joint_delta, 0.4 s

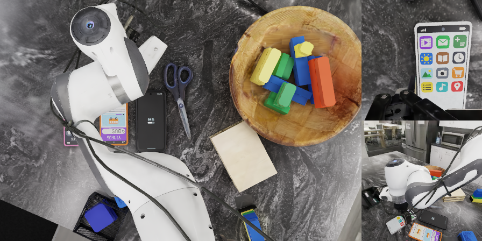R joints 20 39 16 -81 -12 118 -33, 610 386 34, 0 -1 -100, -94 33 0, 88. Camera 499 204 972, -1 -1 -100, 25 -97 0

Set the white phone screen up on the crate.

R499528503530497495475501
